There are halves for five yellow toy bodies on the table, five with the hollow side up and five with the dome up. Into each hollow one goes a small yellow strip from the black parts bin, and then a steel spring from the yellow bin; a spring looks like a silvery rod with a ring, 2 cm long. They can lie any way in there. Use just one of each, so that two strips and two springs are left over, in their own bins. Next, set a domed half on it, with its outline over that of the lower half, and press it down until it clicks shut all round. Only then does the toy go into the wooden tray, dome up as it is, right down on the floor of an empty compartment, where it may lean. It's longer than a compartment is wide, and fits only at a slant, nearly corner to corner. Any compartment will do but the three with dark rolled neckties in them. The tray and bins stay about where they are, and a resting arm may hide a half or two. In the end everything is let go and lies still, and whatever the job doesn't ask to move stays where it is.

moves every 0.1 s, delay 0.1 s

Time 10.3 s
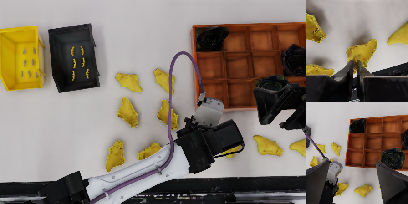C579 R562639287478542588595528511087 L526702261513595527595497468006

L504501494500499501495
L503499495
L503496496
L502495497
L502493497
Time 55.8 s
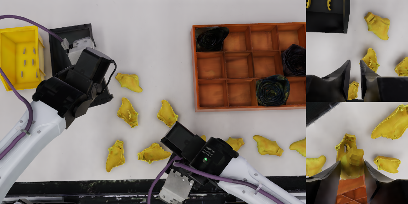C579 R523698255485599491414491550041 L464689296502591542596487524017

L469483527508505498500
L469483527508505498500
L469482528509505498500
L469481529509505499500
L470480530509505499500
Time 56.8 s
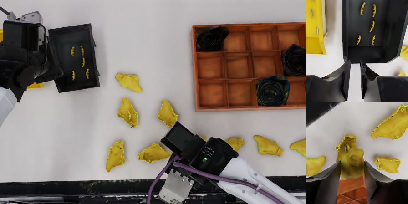C579 R523698255485599491414492550041 L432685311499588547597490521017

L469482534506505500500
L468482534506505500500
L468484532505505500500
L468490529502505500500
L468495528500504500500
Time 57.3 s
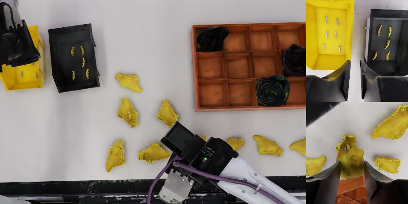C579 R523698255485599491414492550041 L417683322497587549598492519017

R502506497498499498490 L472505525497504500500
R504513494496497496490 L475514522495504499500
R505517493495497494490 L484524514493504498500
R505517494495497494490 L491530509492504497500
R503513496497497496490 L498530504493503497500
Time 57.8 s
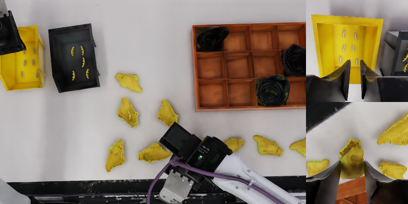C579 R525702253490599487413498550041 L405692328497591541598495518017

R502510498498498498490 L502524504494502497500
R501508498 L502517505497502497500
R501507498 L502505506499501497500
R503508497498498499490 L502502507500501497500
R504508496497498498490 L502501507501500497500
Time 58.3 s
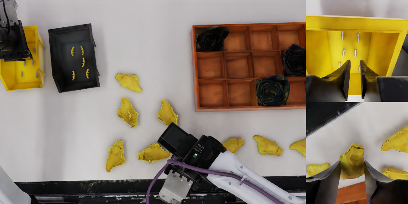C579 R525705252492599486413500550041 L405704327499595531599496517017

R504506495497498498490 L502502507501500497500
R505507494497498497490 L502504505500500497500
R506508493496498497490 L502503505500500497500
R506509493496498497490 L502503506501500497500
R507510492496498497490 L502502506501500497500
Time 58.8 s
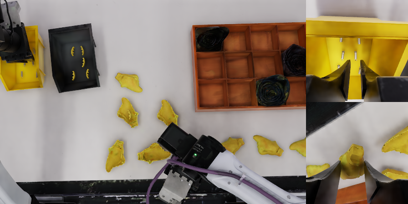C579 R525706252492599486413501549041 L405708326500596527598496517017

R507511491495498496490 L502501506501500497500
R507511491495498496490 L502499507501500497500
R507511492495498496490 L502497507502500497500
R507511492495498496490 L502494508503500497500
R507510492495498497490 L502492508503500497500
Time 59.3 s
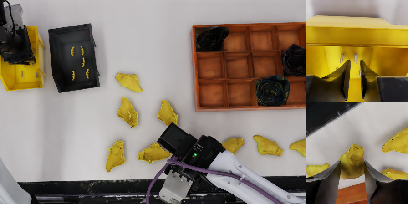C579 R525706252493599486413501549041 L405711326500597525598495517017

R507511491495498497490 L501491508503500498500
R507511491495498496490 L501491508503500498500
R507511491495498496490 L501492507503500498500
R507510492495498496490 L501496504
R507510492495499497490 L501498501
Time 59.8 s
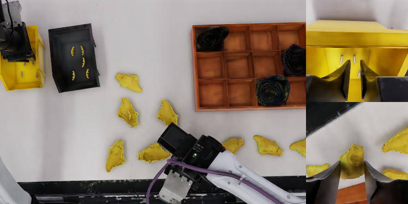C579 R525706252493599486413501549041 L405709327502596527598494516017

R507510491495498497490
R507510492495498497490
R507511491495499496490
R507511491495498496490
R507510492495498497490 L500506499499500500500
R507510492495499497490 L500512497497501500500
R507510491495499496490 L500518496496501500500
R507511491495498496490 L500522494495501500500
R507510492495499497490 L500520495495501500500
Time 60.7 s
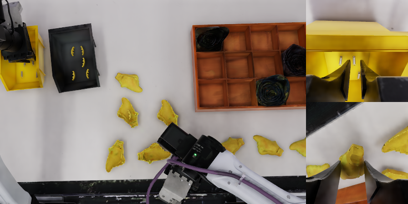C579 R525706252493599486413501549041 L406711327503597526598493516017

R507510492495499497490 L500516495496501500500
R502499497499499500490 L500514496496501500483
R497488503503500504490 L500514496497501500483
R496481504505500506490 L500514496497501500490
R495474505507500508490 L501514495497501500500
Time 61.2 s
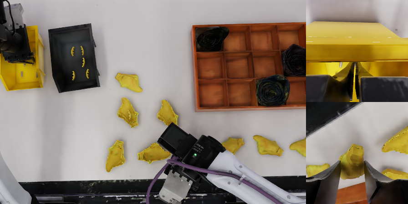C579 R525705252492599486413500549041 L405712327503597524598493516004

R494467506508501509490 L501497500501501500500
R495464506508501510490 L501480504506501501500
R499465509507504509490 L501466506509501501497
R502464514506507510490 L501453508512501501497
R506466519505512510490 L501440509516501502497
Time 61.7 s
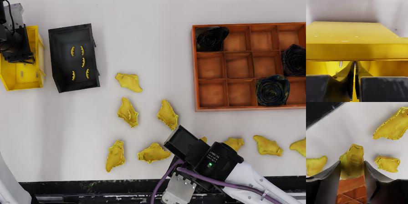C579 R524697254483598493414488549041 L405711327503597525598493516004

R509469523503515510490 L500432509517501502497
R511474523501517509490 L504433504517500502497
R511477522500517509490 L507439500516500502497
R511479521500518509490 L516449492514500501497
R511480521500518509490 L524456486513499500497
